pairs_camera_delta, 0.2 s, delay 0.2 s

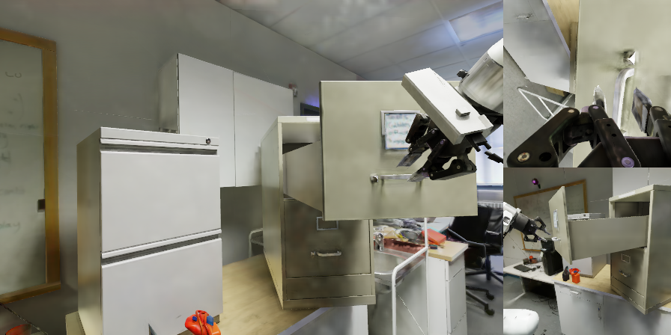R 312 4 478, -15 62 77, -9 -78 62, 31. Camera 555, -3 -100 2

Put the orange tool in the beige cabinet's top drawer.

position x=-57 y=+1 z=-19 rotation rx=-2.9 ry=+1.3 rz=-2.1 grip=-1
